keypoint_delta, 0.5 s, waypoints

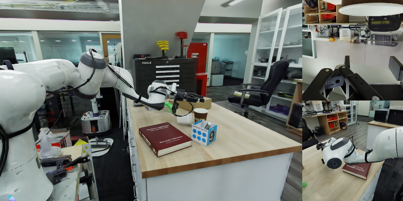R 314 256 879, 96 14 -24, 25 0 97, 66. Camera 439, -1 28 96, 100 2 0

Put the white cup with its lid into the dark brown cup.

R482467492472591510472582519
